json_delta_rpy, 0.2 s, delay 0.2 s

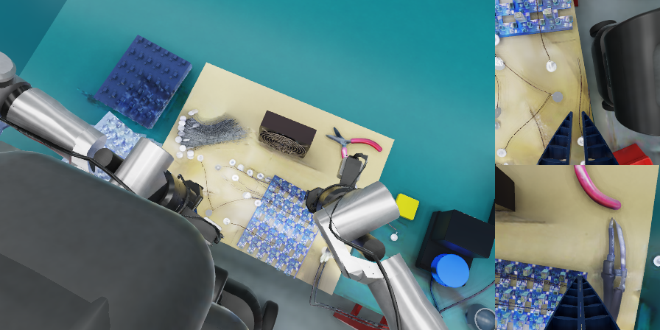R 314 -241 27, 21 2 -98, 9 -100 0, 0. L 163 36 33, -4 -26 -97, -99 17 0, 12. Camera 147 -111 893, 20 9 -98, 41 -91 0

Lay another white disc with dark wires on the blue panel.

{"left": {"position": {"x": -0.1, "y": -0.6, "z": -7.2}, "grip": 0.13}}
